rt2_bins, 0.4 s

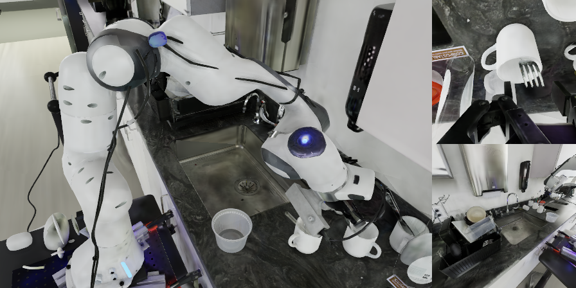R 577 -286 163, 57 -7 -82, 17 99 4, 46. Camera 22 -614 780, 36 73 -59, 90 -44 0

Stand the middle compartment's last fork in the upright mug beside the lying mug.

0 111 139 148 127 129 135 117
